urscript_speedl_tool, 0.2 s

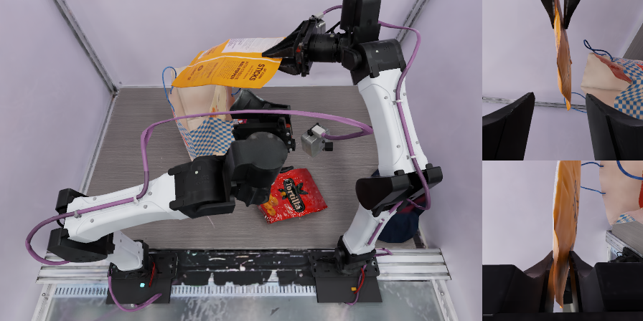R 57 395 495, -89 25 37, 24 97 -7, 15. L 15 387 342, 21 7 98, 25 96 -12, 57. Camera 855, -1 87 50, 100 1 0

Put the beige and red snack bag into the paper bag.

speedl(in_tool([-0.001, -0.001, 0.001, 0.00, 0.00, 0.00]), a=5) # right
rq_move(222) # right
speedl(in_tool([-0.001, -0.002, 0.001, 0.00, 0.00, 0.00]), a=5) # left
rq_move(87) # left
